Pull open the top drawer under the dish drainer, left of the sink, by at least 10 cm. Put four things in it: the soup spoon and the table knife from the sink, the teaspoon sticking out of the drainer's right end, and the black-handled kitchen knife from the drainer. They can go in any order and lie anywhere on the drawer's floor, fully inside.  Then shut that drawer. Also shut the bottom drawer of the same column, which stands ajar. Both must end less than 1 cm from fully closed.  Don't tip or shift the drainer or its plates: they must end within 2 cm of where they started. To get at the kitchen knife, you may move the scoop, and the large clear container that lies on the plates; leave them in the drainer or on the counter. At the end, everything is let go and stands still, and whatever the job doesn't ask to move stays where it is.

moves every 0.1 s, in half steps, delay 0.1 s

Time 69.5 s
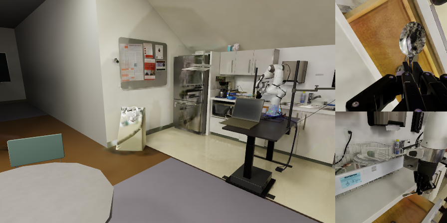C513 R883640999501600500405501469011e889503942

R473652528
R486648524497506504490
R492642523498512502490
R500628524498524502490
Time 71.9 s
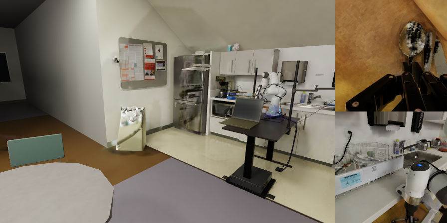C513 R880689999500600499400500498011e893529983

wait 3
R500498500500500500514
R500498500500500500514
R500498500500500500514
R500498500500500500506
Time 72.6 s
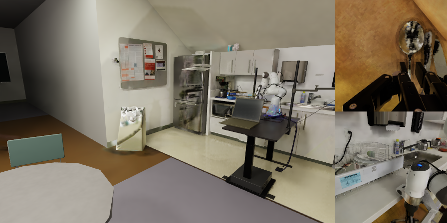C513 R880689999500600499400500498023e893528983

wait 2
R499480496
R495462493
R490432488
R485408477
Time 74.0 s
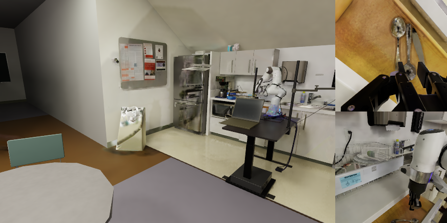C513 R879654999500600501400500500026e892509958

R568342482502514500493
R583350501506530499493
R596362521509542497489
R603372541509550497494
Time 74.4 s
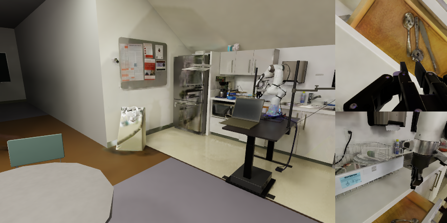C513 R889630999503600505400502510018e890502940

R607380555509554497490
R609386564509554497495
R616402571509554495489
R624416574509556495494
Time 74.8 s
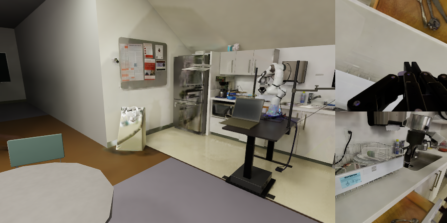C513 R906611999507599512407502537006e890501935

R622446576502546500495
R618472575495534505500
R613500577491526509500
R613518579488520510500
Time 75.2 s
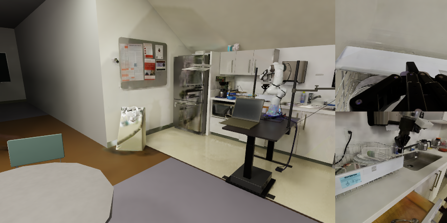C513 R924600999511598515418501558000e894502940

R604528575488516510500
R594532572488514510500
R579530563490512511500
R568526555490510511500
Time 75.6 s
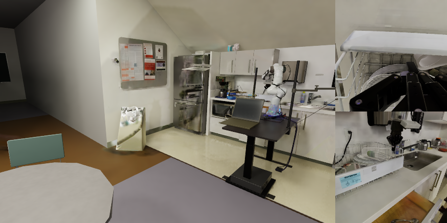C513 R941602999510599511424500565000e902507953

R554520545493506509500
R542516539494506509500
R526512528494504509500
R515508519494502509500
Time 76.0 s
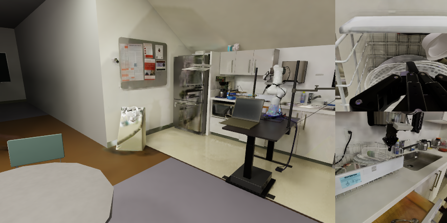C513 R950605999509599509428501569000e907513962

R504504511495500507500
R499502506497500508500
R496502501497498508500
R494502499497498508500
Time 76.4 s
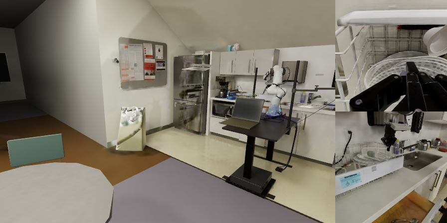C513 R952606999509599508428501570000e908515964

R494504497497498508500
R492504497495498507500
R494504499497498508500
R494502501499498506500
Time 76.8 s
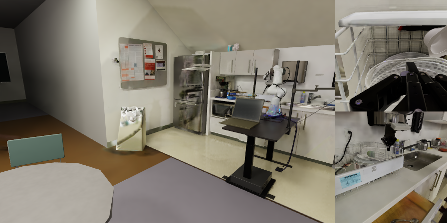C513 R952606999508599507429501570000e909515965

R495502503
R496500501
hold
hold
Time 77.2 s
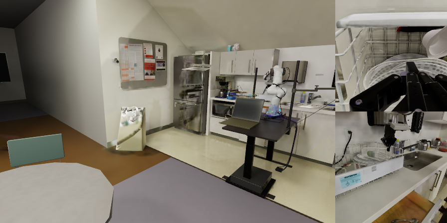C513 R952606999506600506428500570000e909515965

hold
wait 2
R511502508505500495500
R522504518510500489500
R535506532517500482500
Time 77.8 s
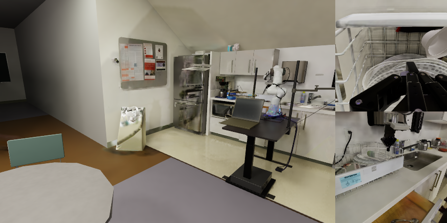C513 R952606999506600507428499569000e909515965

R550512542522500477500
R556518543522502475500
R556522541520502475500
R552522541518504477500
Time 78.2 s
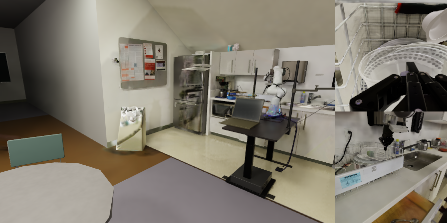C513 R958606999512598517427498568000e910516966

R550522542516504478500
R542518539515504482500
R536514538513504484500
R527508533510504485500
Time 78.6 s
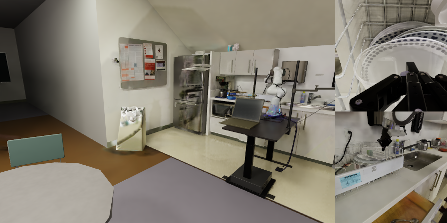C513 R964610999519595523426498568000e912519969

R522502530508504487500
R515500523508504489500
R511498518506504491500
R508496513506504491500
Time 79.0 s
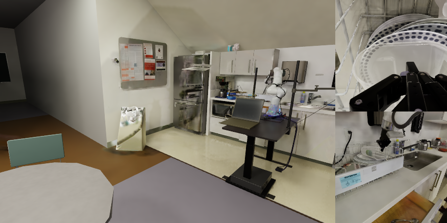C513 R967611999521594526426498568000e913520970

R508496513504504490500
R506496513504504490500
R506496513503504492500
R504498511503504494500
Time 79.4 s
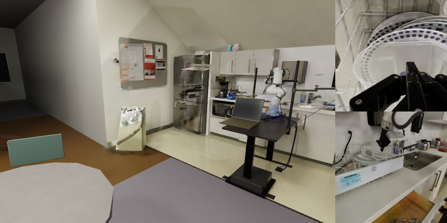C513 R967611999523594526427499568000e912520971

R503500507
R504500503
hold
hold
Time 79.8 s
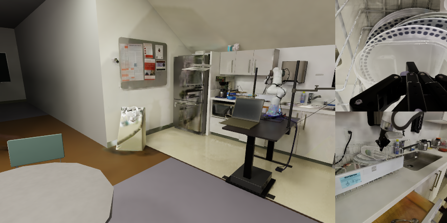C513 R967611999525593527428500569000e912521971

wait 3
R484494487495500505500
R470488475491500509500
R439478450481500519500
R410466429473500528500
R392470416470498534500
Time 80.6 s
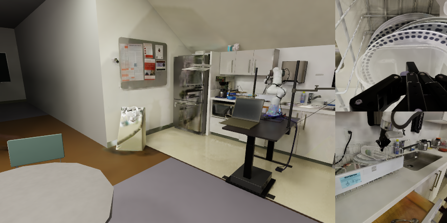C513 R965610999523595522429501570000e911520971

R388476411468496535500
R414520428477494529500
R439560448485494520500
R462594462492494513500
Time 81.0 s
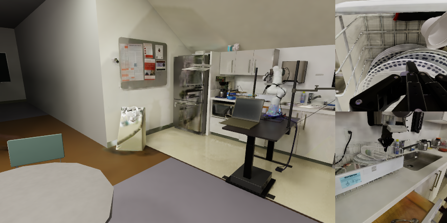C513 R953608999511599509430501571000e909517968

R470610471494494511500
R478612484498494510500
R485606492501494508500
R491600494501496506500
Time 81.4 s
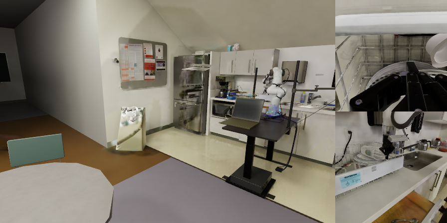C513 R950623999509599506429502571000e910520971

R495598493501496506500
R497588493499496504500
R497582493
R495564491
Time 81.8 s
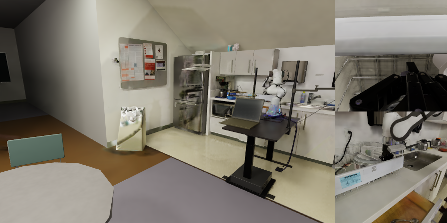C513 R951638999507600507429500570000e912524975

R495550491
R497534491
R497522491
R495512491
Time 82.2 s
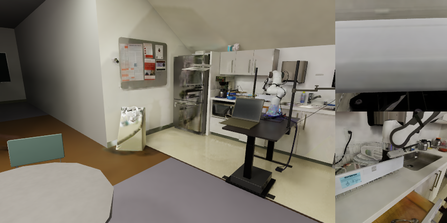C513 R951646999507600507429500570000e914528978

R495504491
R495502491
R495500491
R495500491
R495500491
R495500491
R495500491
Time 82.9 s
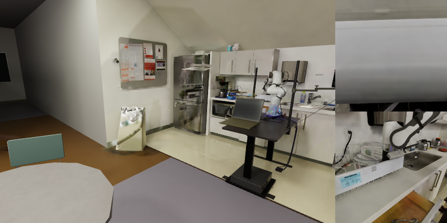C513 R951647999507600507429500570000e914528979

R495500491
R495498493
R497498493
R497496495
